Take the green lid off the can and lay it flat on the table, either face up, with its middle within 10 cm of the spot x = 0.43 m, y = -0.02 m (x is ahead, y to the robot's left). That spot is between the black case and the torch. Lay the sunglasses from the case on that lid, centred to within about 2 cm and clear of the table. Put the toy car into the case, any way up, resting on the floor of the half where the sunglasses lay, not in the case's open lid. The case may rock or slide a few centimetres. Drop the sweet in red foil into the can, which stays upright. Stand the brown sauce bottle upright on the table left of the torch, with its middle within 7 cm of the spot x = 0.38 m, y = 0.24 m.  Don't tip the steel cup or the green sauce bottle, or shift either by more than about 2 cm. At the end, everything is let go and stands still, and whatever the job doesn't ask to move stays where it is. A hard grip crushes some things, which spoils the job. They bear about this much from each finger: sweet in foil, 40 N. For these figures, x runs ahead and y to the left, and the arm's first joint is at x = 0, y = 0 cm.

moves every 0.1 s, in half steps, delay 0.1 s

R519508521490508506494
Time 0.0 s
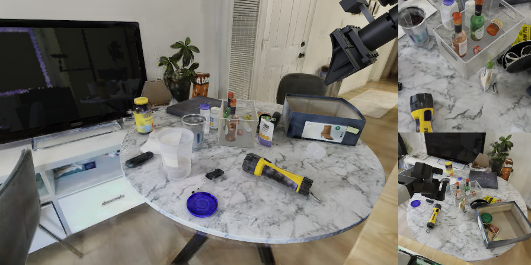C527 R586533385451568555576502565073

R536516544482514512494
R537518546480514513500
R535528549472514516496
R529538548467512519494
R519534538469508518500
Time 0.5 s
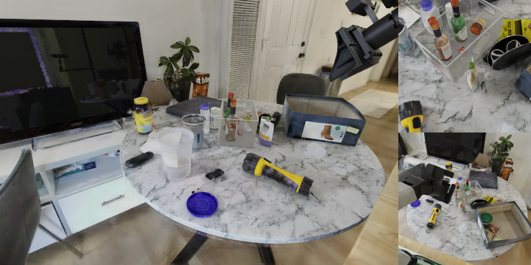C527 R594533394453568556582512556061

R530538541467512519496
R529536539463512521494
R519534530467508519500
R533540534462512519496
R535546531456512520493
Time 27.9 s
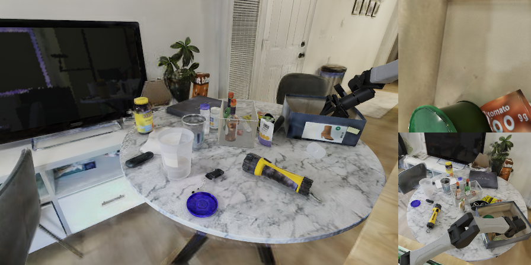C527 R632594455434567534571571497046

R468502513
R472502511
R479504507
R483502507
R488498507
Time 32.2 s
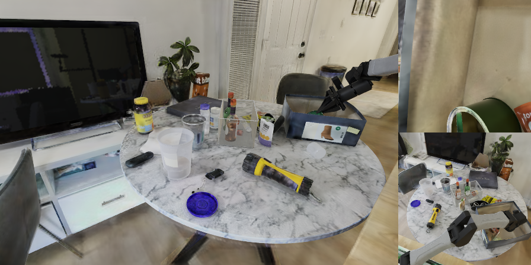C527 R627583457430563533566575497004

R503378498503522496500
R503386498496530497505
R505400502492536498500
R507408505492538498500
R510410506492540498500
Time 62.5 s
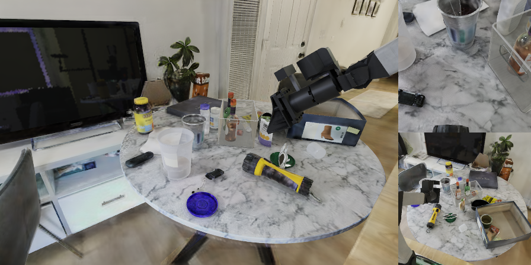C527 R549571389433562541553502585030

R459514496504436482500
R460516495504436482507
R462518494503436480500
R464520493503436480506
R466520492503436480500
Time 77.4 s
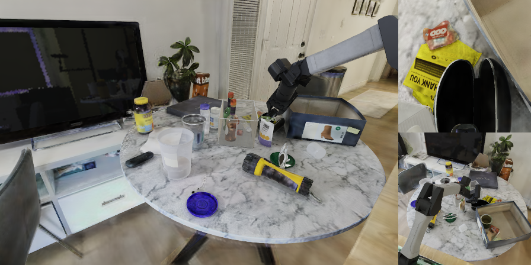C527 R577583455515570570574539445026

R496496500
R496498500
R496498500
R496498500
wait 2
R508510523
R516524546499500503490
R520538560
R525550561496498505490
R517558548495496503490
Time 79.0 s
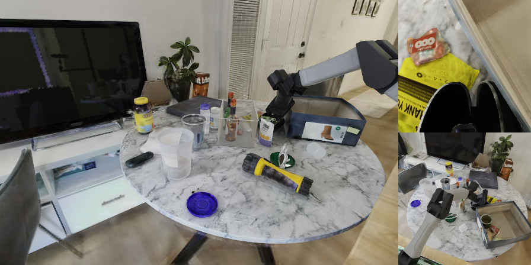C527 R582596468518570569572538442026

R480520509498492505490
R481520506498492505490
R482522501497492504490
R481522504497494504490
R480522505499494503490
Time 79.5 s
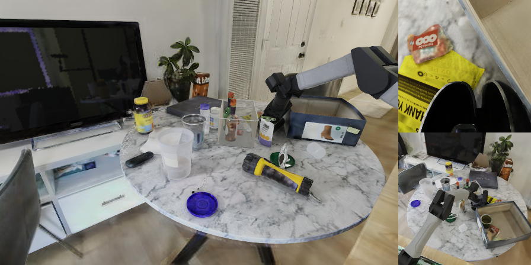C527 R581599470517570569572539443026

R479520503499494503490
R483516498497494504490
R484512495497494504490
R485514494497494504490
R485514494497494504490
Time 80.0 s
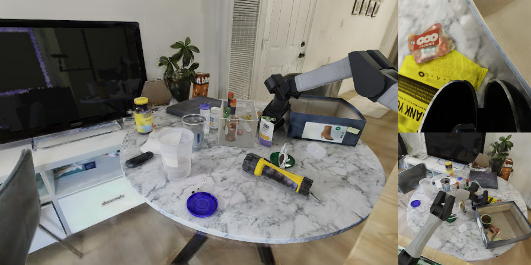C527 R580600471516570570572540443026

R485514494497494504490
R485512494497494504490
R488512495
R489512497
R492510498
R494508497
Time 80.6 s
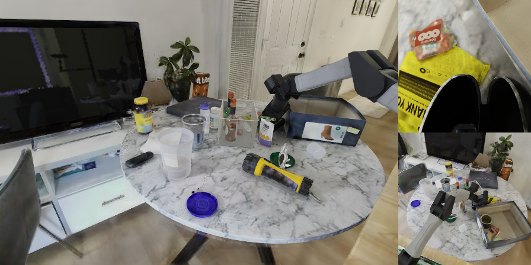C527 R579601471515570570573540444026

R496508497
R498508497
R501506497
R503500498
R504496500
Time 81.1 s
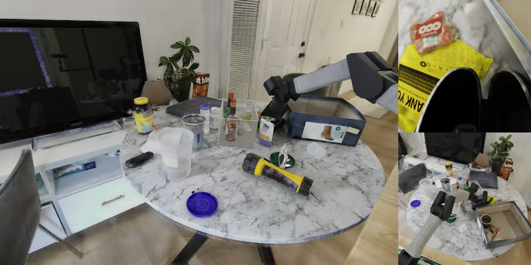C527 R577603470513571569573540445026

R504494500
R504494500
R504494500
R504496500
R504496500
R504496500
R504496500
R505494502
R504492503
R504492503
R504492503502502499514
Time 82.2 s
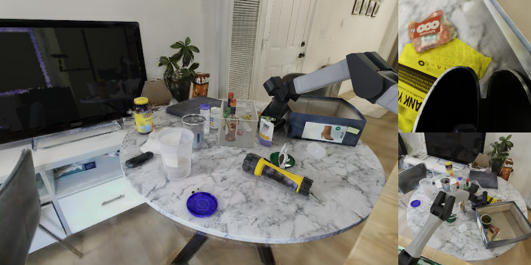C527 R578603470513571569573540445026

R503494501502502499510
R504492503502502499507
R504492503
R502492503
R502492503
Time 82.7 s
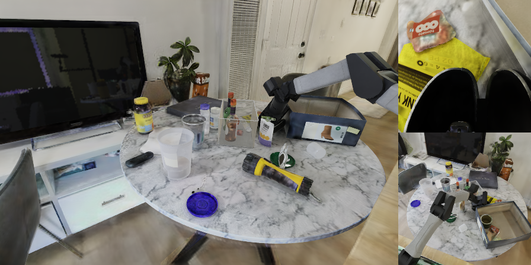C527 R578603470513571569573540445034

R501492502
R504456503505500502500
R505420504509500504500
R508410498507500505500
R506402499509498504500
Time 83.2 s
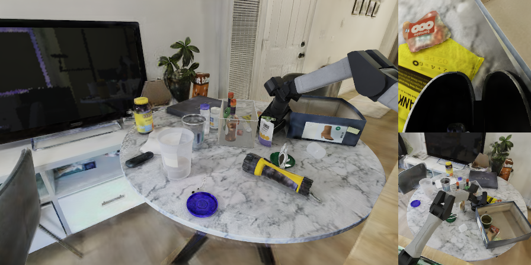C527 R579602468514572568574538444034

R508414486504498503500
R514436472500498500500
R516414468502484495500
R515384469509470491500
R504346475517458490500
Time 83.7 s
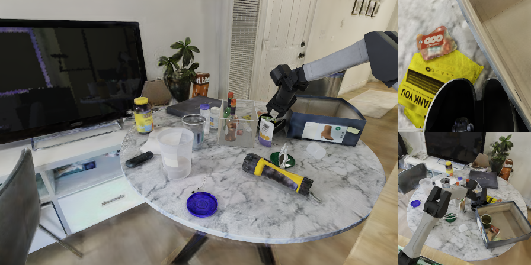C527 R582589463514571569575538446034

R491318484527450494500
R485356502527460499500
R473390497524456498500
R467428482519454494500
R459464459514446488506
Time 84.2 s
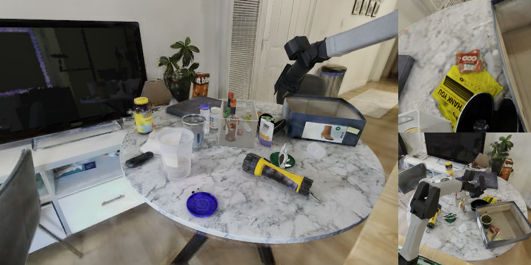C527 R582564459502561579586538468034

R446468452515444487506
R430460452521440488506
R415454454525438491500
R412452453527438492505
R416452456527438492500
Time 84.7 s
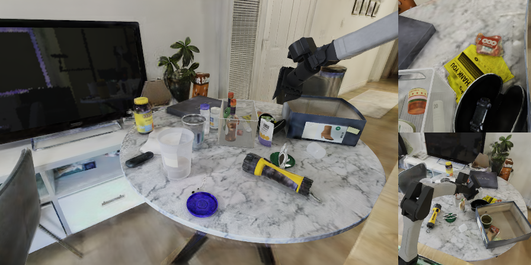C527 R577566448486560579596529495042

R420454455527440492505
R422454454527440492500
R423456452527440492505
R422456450526440493500
R421458448526440493506
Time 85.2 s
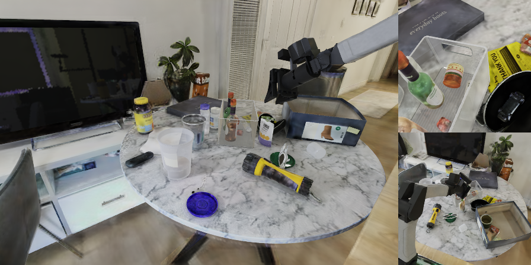C527 R565564437467555576594519527048

R422458447526440493500
R427474456523442492505
R434486468518448492500
R443496479517454493500
R456498488511464496500
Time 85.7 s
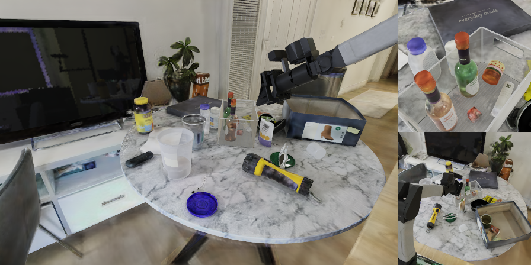C527 R555563428449552568583509555054

R457502497510468497500
R456508504508470498500
R455510509508472498500
R454510512508474498500
R455506514508476498500
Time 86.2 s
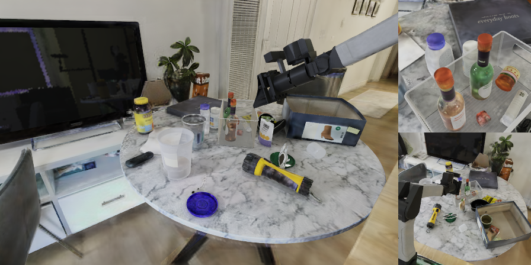C527 R552565428442552563575504566054

R455504514509476500500
R455504514507476501500
R461506508504478500500
R466506505504482500500
R471506502503484501500
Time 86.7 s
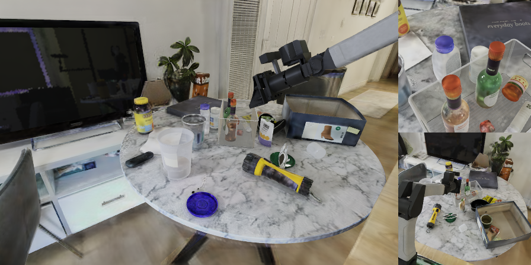C527 R549565430439551561571501571054

R475506500503486501500
R475506500501488502500
R476508502501488502500
R479506503501490502500
R486504499501494502500
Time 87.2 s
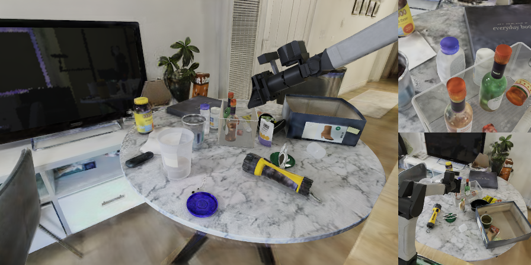C527 R547565430437551558568500573054

R490498499
R494494501
R497494502
R500494504
R500496504
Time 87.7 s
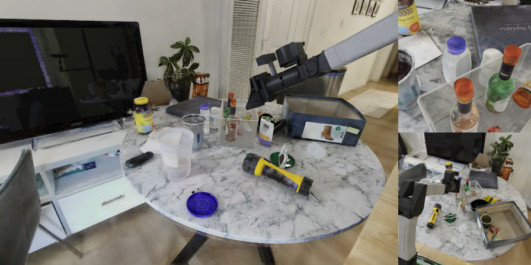C527 R545566429435550557566501575054

R502498503
hold
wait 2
R485512518505502504500
R464526534510500510500
R450536546513500515500
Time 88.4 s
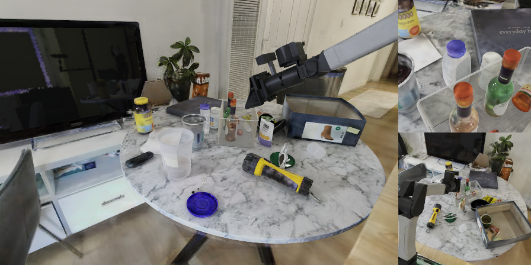C527 R544566431434548558566500575054

R450538542513500515500
R458522531511500515500
R459500530510500513500
R461486529509502511500
R465484527506502510500
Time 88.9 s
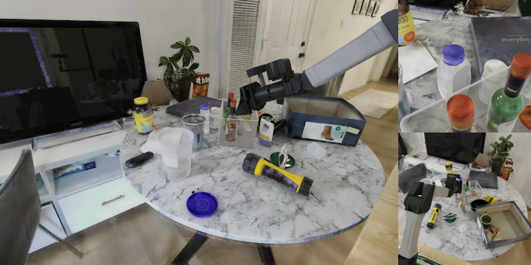C527 R535573439431540560565499576054

R478494514501502506500
R484508509
R490518506
R488520507495502498500
R490522506495502498500
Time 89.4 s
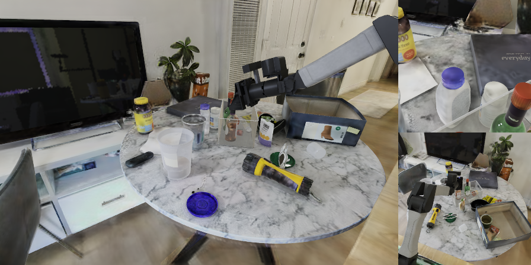C527 R531571443429535561565498576054

R489522504492502498500
R490524503492502498500
R496524497491502496500
R502528492490502494500
R505530488488502495500
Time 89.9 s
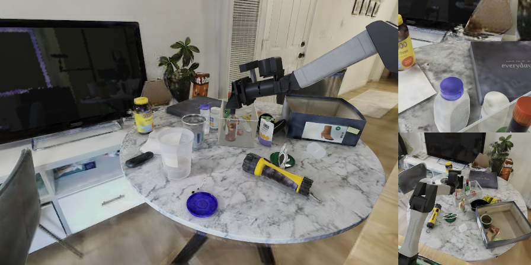C527 R529570446429533562565498576054

R505530488488502495500
R505530488488502495500
R505530488490502494500
R505528488490502494500
R504524491492502493500
R505516493494502497500
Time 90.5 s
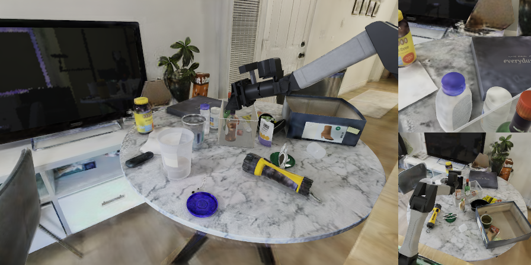C527 R529572444429535561565500576054

R503508498
R504500503
R504498503
R502498503
R504498503
R504498503
R504498503
R502498503
hold
R501498502502500499460
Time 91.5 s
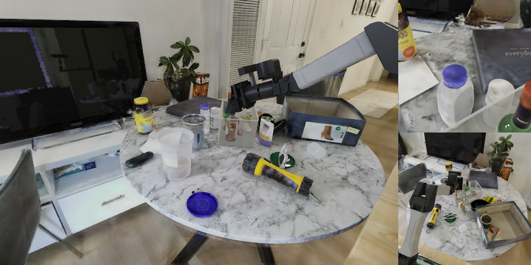C527 R529574443430538561566501575054

R501498502502500499460
R501498502502500499460
R501498502500500500478
R501498502500500500479
R501498502500500500479
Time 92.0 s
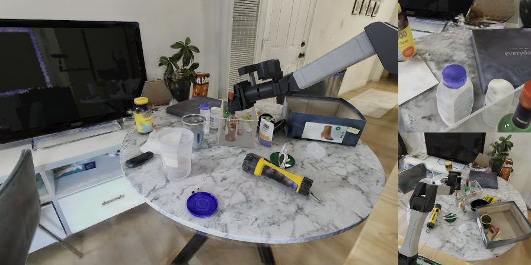C527 R529574443430538561566501575021

R500496500500500500479
hold
R500482500
R500470500
R501424497
R502378492
R502332487
R500334491507500505490
R493338499514500513490
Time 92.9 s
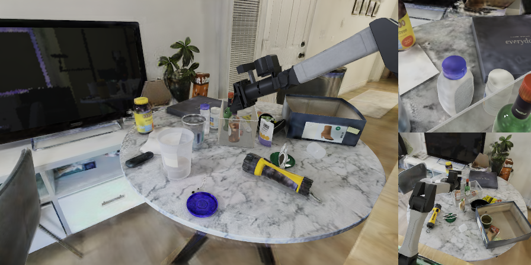C527 R531573441434549557566502575021

R485344506521498518490
R482354508522498520490
R481358511523498521490
R477354513526498522490
R478356514526498522490
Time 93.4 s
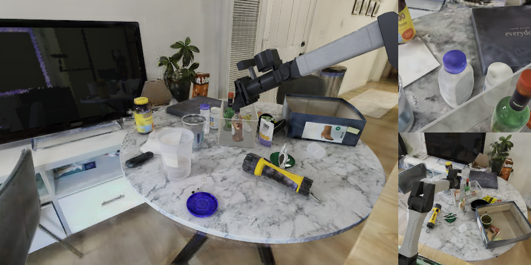C527 R532570440435551556567503575021

R480322509525498520490
R485352506519498517490
R491356496513498511490
R500378484
R508410449494496494490
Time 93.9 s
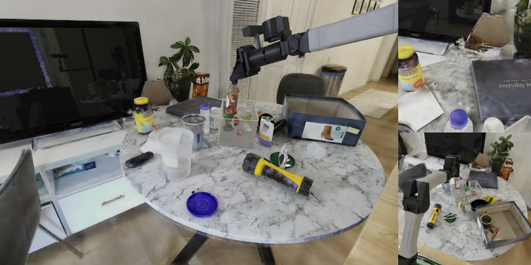C527 R528540443429534562566500575021

R511428418490492490490
R511462397487488489490
R507484393490486490490
R507510398491486491490
R508542429489490488490
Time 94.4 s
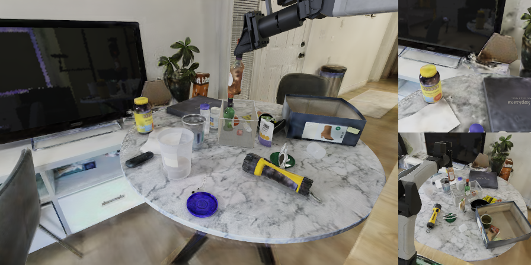C527 R528518428425531558561499579021

R507562434488490486490
R506568433489490488490
R508566415490488490490
R501546433494490494490
R495534434499490498490
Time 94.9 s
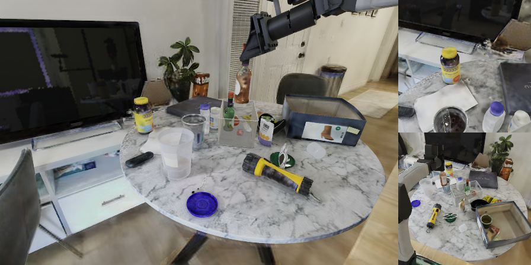C527 R530522412423538551556500583021

R496532436501490502490
R501546428501490502490
R497546446500492500490
R492550449501494502490
R492554449502494503490
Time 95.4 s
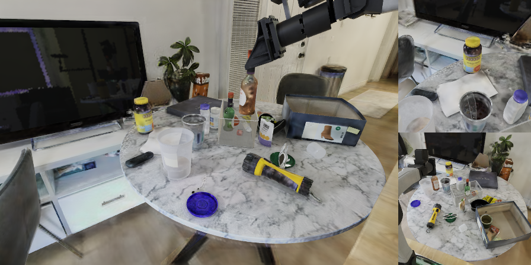C527 R530525396419539544548500588021

R497560437502494503490
R497552449501494502490
R494548448500494504490
R494548448501494506490
R497554437500494504490
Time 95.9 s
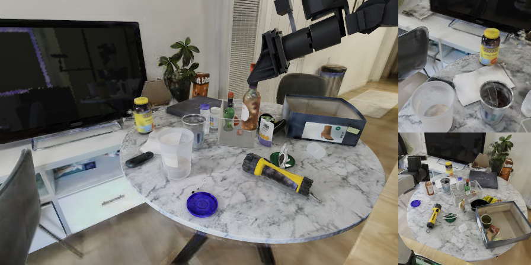C527 R531532384417539540543500590021

R495550450
R494552448499496503490
R497556446500496504490
R502564437499496503490
R499556450
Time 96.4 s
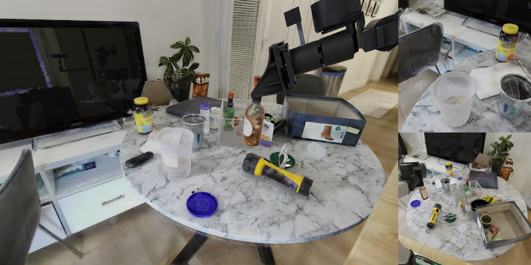C527 R531539369414539534537499593021

R498564455499496503490
R499570462
R502584455500498504490
R501572465
R499580478
